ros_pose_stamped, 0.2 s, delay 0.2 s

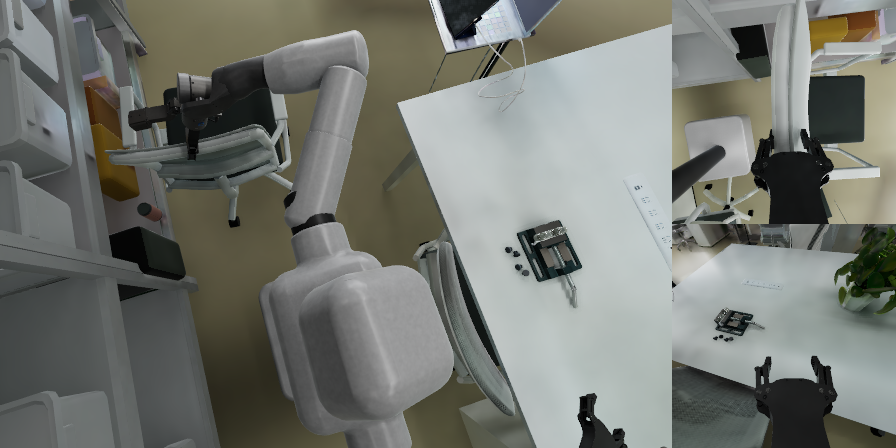R 466 -312 233, 78 25 -57, 30 -96 -1, 72. L -263 570 137, -41 5 -91, 12 99 0, 46. Camera -4 39 1041, 7 23 -97, 96 -28 0
right_pose: {position: {x: 0.4664, y: -0.3116, z: 0.2328}, orientation: {x: -0.877, y: -0.132, z: -0.457, w: 0.071}}
right_gripper: {position: 0.0724}
left_pose: {position: {x: -0.2634, y: 0.5700, z: 0.1371}, orientation: {x: -0.057, y: -0.975, z: -0.014, w: 0.213}}
left_gripper: {position: 0.0461}

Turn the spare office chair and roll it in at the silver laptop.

left_pose: {position: {x: -0.3006, y: 0.5882, z: 0.1367}, orientation: {x: -0.186, y: -0.952, z: -0.048, w: 0.239}}
left_gripper: {position: 0.0012}
